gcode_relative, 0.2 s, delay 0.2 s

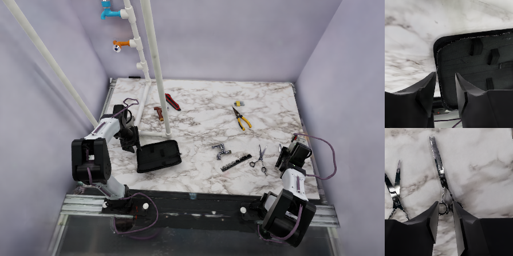R 226 -415 42, 63 -26 -73, -37 -93 1, 25. L 261 295 59, 13 -14 -98, 26 -95 17, 32. Camera -182 -9 999, 52 3 -85, 4 -100 -1

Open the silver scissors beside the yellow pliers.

T1 G91 G1 X0.1 Y-0.3 Z0.5 A0.0 B0.0 C0.0 S26.3
T2 G91 G1 X0.4 Y2.4 Z-4.3 A0.3 B1.6 C-0.4 S32.1
